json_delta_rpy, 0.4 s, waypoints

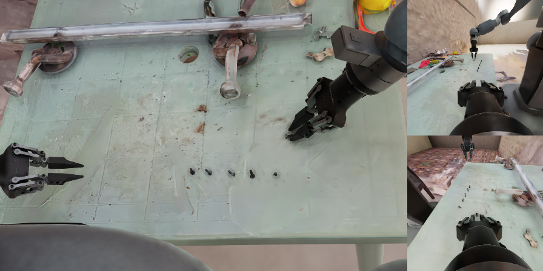R 488 -109 11, -8 67 -73, 99 12 0, 19. L 392 254 92, 18 -85 -49, -98 -17 -6, 19. Camera -18 -192 852, 51 24 -83, 7 -97 -24

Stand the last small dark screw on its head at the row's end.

{"right": {"position": {"x": -1.6, "y": 2.9, "z": -1.5}, "rotation": {"roll": 0.0, "pitch": 0.1, "yaw": 0.0}, "grip": 0.19}, "left": {"position": {"x": -0.1, "y": 0.0, "z": -0.1}}}
